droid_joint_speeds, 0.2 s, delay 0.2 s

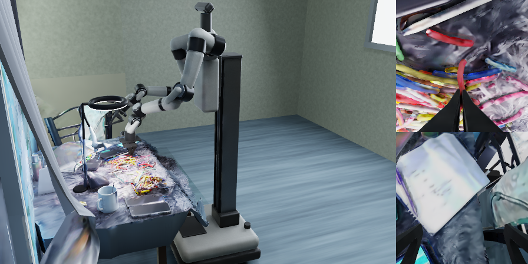R joints 20 14 -2 -122 -5 51 0, 526 -237 150, 73 -11 -67, 3 -98 20, 89. L joints -18 10 -54 -73 -36 52 -53, 457 30 28, 1 -5 -100, -98 -19 0, 3. Torso joints 720. Base. Camera 703 1909 835, -29 -89 -34, -95 31 0

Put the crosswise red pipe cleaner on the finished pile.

[0.00, 0.00, 0.00, 0.00, 0.00, 0.00, 0.00, 0.01, 0.00, 0.01, 0.00, 0.00, 0.00, 0.01, -0.01, 1.00, 0.000, 0.000, 0.000, 0.00]
